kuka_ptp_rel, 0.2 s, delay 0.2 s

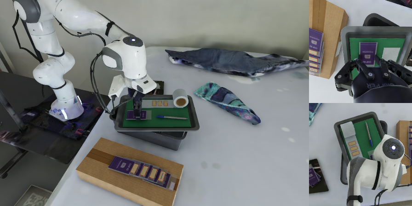R joints 2 1 -14 -120 0 123 -32, 539 -114 142, -1 -1 -100, -32 95 0, 56. Camera 805 -671 714, -25 73 -64, 95 32 0

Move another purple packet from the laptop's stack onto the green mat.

PTP_REL {A1 -0.01, A2 0.23, A3 0.04, A4 -0.27, A5 0.06, A6 0.50, A7 0.00}
GRIP(40.1)
